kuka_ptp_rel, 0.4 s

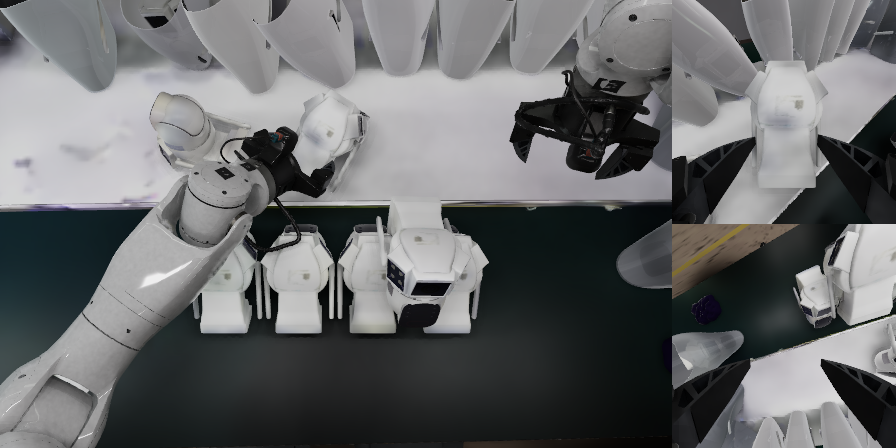R joints 38 -50 -53 -82 19 -45 76, 450 -303 284, -10 -12 -99, 33 93 -14, 90. L joints 63 -63 -49 -89 -36 41 0, 553 45 102, 64 -44 -63, -57 -82 -1, 90. Camera 156 -1 851, 34 0 -94, 0 -100 0

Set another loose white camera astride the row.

R: GRIP(89.3)
L: PTP_REL {A1 -2.97, A2 -1.45, A3 3.32, A4 4.86, A5 -1.27, A6 -2.67, A7 0.56}
